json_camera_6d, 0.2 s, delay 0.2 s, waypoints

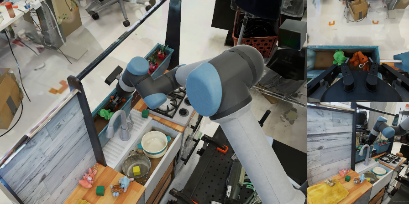R -160 -3 1308, -38 45 81, 48 -65 59, 57. Camera 1269, 0 -65 -76
{"arm": {"position": [-0.160, -0.003, 1.308], "rotation": [-0.794, -0.607, -0.034, 0.476, -0.655, 0.587], "gripper": 0.057}}

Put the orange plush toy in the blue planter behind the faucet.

{"arm": {"position": [-0.161, -0.004, 1.308], "rotation": [-0.792, -0.609, -0.036, 0.477, -0.655, 0.586], "gripper": 0.073}}
